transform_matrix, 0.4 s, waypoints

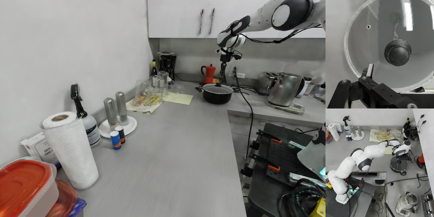R 561 -497 217, 2 1 -100, -31 95 0, 87. Camera 253 641 494, 55 -68 -48, -78 -63 1
matrix: -0.950 -0.313 0.024 0.561 -0.313 0.950 0.008 -0.497 -0.025 0.000 -1.000 0.217; gripper: 0.087

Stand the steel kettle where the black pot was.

matrix: -0.898 -0.439 0.039 0.396 -0.439 0.899 -0.001 -0.544 -0.035 -0.018 -0.999 0.286
